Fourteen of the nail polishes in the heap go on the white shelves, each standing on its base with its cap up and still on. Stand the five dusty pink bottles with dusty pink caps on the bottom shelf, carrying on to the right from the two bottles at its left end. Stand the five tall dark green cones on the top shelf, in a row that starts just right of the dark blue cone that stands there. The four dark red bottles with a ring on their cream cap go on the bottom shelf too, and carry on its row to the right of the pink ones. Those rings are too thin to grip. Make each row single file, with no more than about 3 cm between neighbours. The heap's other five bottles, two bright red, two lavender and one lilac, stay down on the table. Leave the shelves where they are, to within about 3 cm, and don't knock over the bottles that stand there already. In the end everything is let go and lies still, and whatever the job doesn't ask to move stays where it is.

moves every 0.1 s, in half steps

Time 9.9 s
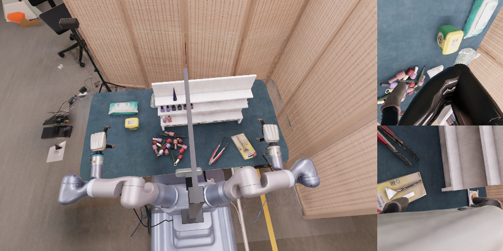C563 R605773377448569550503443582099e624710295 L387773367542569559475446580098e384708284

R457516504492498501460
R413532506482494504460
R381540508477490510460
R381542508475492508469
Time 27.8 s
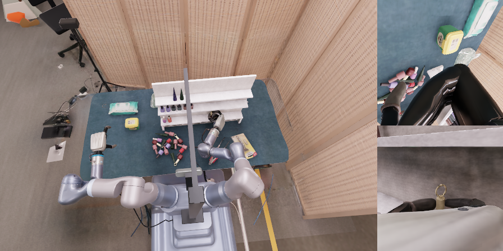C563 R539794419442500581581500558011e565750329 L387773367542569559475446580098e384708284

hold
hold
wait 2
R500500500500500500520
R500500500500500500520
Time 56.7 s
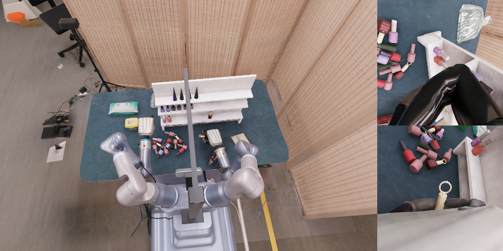C563 R526797379424557530494448585011e577743333 L449765385529577557494442582019e417716335

R575484556502542546492
R575484556502542544492
R575486558502544544492
R573484557502544544492e515524467
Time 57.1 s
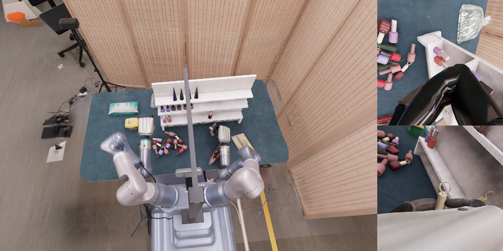C563 R541794390421531554536452580011e581749326 L449765385529577557494442582019e417716335

R569486559500542544492e507520473
R564484561502542546492
R550486567502540544492
R539488570500538540492
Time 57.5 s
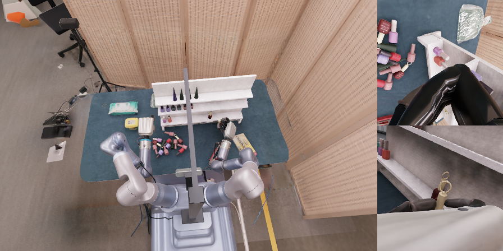C563 R553792403435507575570469564011e579752323 L449765385529577557494442582019e417716335

R511490571501526528492
R491494567502514516492
R481498554501504508492
R482500544
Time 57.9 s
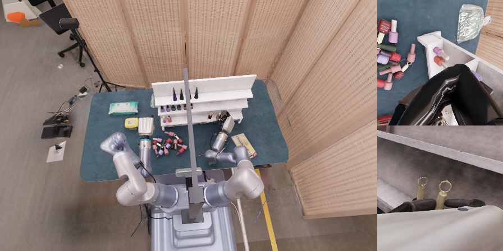C563 R552792415442500581579477557011e570752326 L449765385529577557494442582019e417716335

R487506533
R488508525
R491510513
R493510507
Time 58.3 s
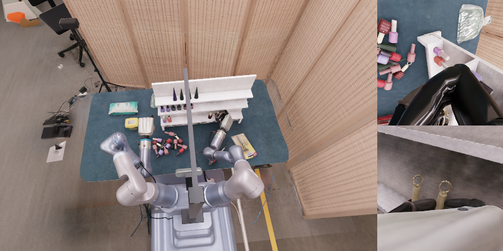C563 R550794419441500581579477557011e565752326 L449765385529577557494442582019e417716335

R498504504e483496506
Re491492509
R500492504
R502492504
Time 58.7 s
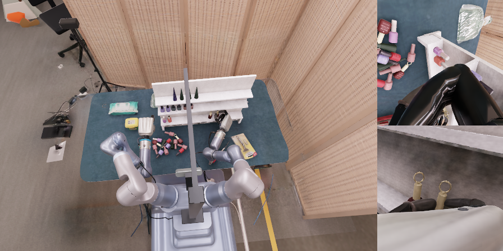C563 R550795419441500581579478557011e563752327 L449765385529577557494442582019e417716335

R502494504
R502494504
R500496502
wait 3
R500498500500500500519
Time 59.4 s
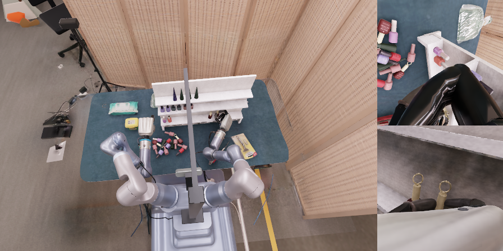C563 R550794420441500581579477557011e563752327 L449765385529577557494442582019e417716335

R500498500500500500519
R500500500500500500513
R500502500500500500505
hold
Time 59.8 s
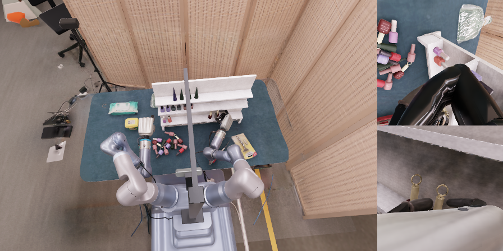C563 R550794420442500581579477557020e563752327 L449765385529577557494442582019e417716335

R496502498
hold
R512500481 L507518491490514503517
R528500463 L514536483479528508517
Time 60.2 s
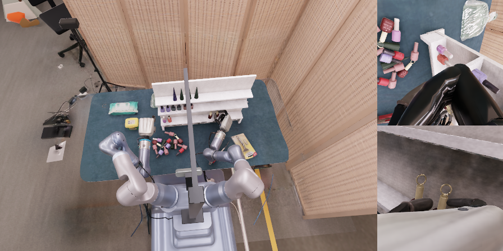C563 R550794417441500580579478558020e566752327 L451768384532580551500446584028e416713335

R546502444498496484500 L514548477473538513510
R549502434497490472500 L517552473470542515500e471422485
R536506441496484459500 L517558472468544517500e481420486
R519508454495482453500 L515558473468544515500
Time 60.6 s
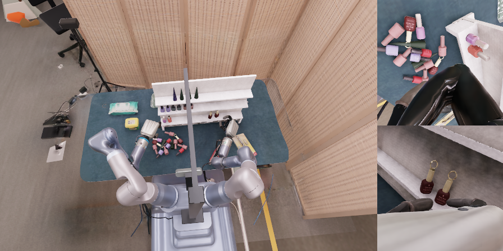C563 R557796405436516575566463565020e578751325 L455779378536591522530467590032e413699333

R502508464495478451500 L512556475470546517500
R497508470495478451500 L514556475470548519500
R495508473495478451500 L514558475470546519500
R491508473495478451500 L514558477470546517500
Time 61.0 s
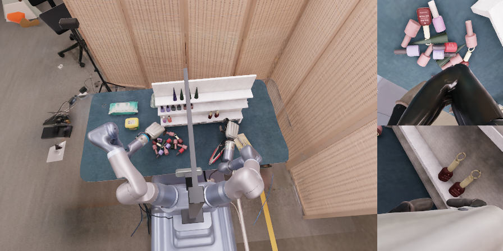C563 R556798399436543563539448576021e583747327 L460791372530595490559490580032e418689334

R486508477495478451500 L514558475470548517500
R486508477495478451500 L514560475472548519500
R488506481494480457500 L516556477474544516500
R488504483496482461500 L514550479477540514500
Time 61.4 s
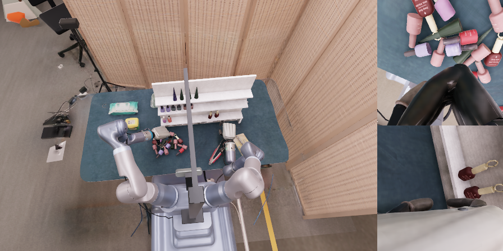C563 R553800394446566552509443582021e584743330 L463801367514592463580511559032e427690338

R493500491498490480500 L507530489489524509500
L502512496499510506500
R504498502
hold
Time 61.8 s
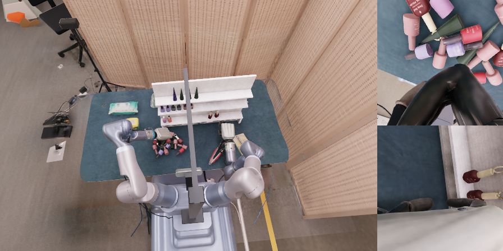C563 R552800393448569550503444582021e583742331 L464804366508591460584515552032e430692340

hold
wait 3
L500520484490512503500
L501538468479526508500
L501550468483530508500
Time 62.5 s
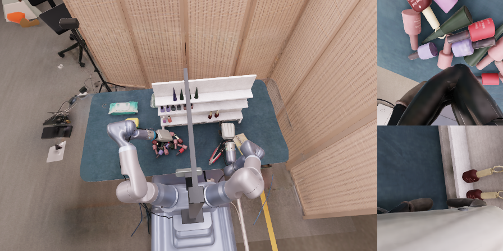C563 R552800393448569550503443582021e583742331 L464809363501587451588523542032e433696342

L504550478487526507500
L501534486492514503500
L501530492496508502500
L500530496
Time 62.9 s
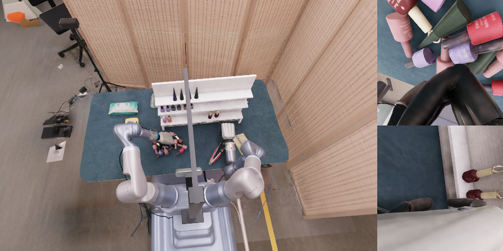C563 R552800394448569550503443582021e583742331 L464816361494585447591527533032e437704343

L501526494
L500522496
L500520500
L500518498
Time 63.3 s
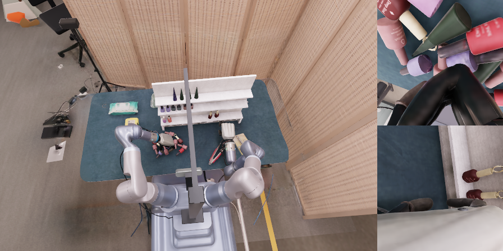C563 R552800394448569550503443582021e583742331 L464820360494585447591527532032e437708343

L502516498
L502516500
L502516500
L498510502
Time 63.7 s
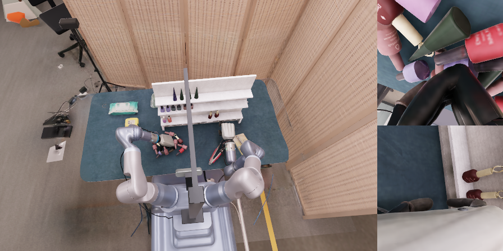C563 R552800394448569550503443582021e583742331 L464823360494585447591527532032e437711343

L494504503
L496500504500502500464
L498500500498502500464
L500500498498502500479
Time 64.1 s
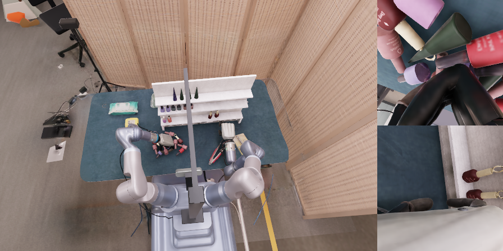C563 R552800394448569550503443582021e583742331 L463823361494584447591527532024e436712343

L500502498500502500479
L502502496500500500479
hold
hold
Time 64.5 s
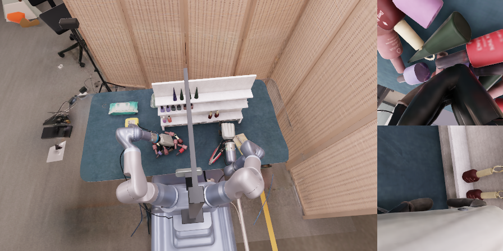C563 R552800394448569550503443582021e583742331 L463823361493584447591527532024e436712343

hold
hold
L503496490
L506492482
L508484479
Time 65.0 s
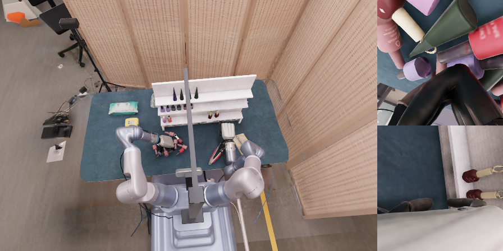C563 R552800394448569550503443582021e583742331 L464822358493584446591528531024e437710343

L512480481
L516474477
L517472472
L518456480512500501490
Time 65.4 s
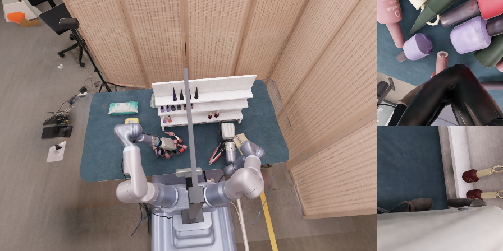C563 R552800394448569550503443582021e583742331 L466818352492585448591528531025e437702343

L519444488522500504490
L527440511537500508490
L529448531551502513490
L530460543553500513490
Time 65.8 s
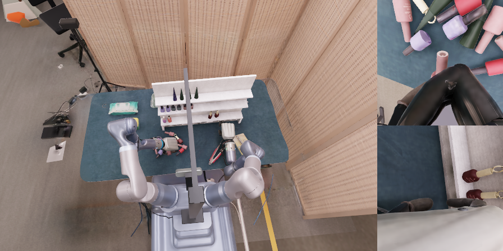C563 R552800394448569550503443582021e583742331 L470808356482596478591524534025e437690341

L529470549553498511490e514500503
L531478557555498509490e533530513
L533484557555500511490
L530488561557504512490
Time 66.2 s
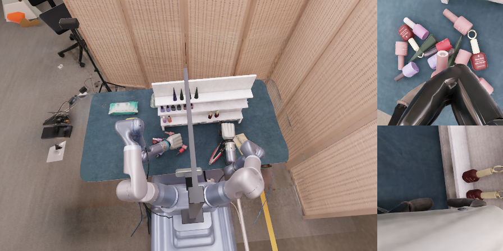C563 R552800394448569550503443582021e583742331 L475804369472594520590518541025e443696343

L532490563557504512490
L528492567559504512490
L527492569559504512490
L523494571559504514490
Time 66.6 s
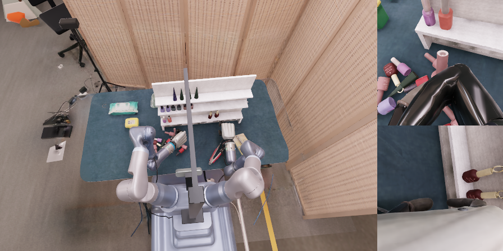C563 R552800394448569550503443582021e583742331 L481801383465573558590509542025e452715343

L521494572559506514490
L513496576557506514490
L506496579555504513490
L497498576539502510490
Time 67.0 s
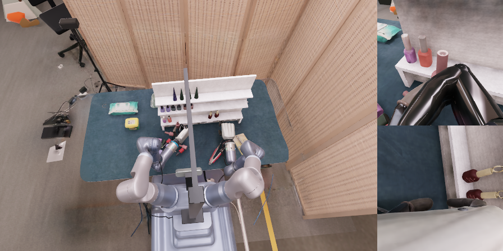C563 R552800394448569550503443582021e583742331 L484800399463543582591501541025e455732337

L487502567522502506490e474542481
L482502557510500503490e469522491
L481504548
L486504537
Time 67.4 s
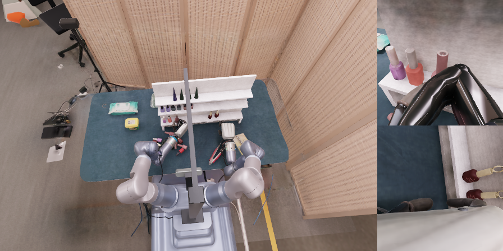C563 R552800394448569550503443582021e583742331 L481801410463537585592500540024e452738335

L489508527
L494514516
L495514510
L498508502e487512493
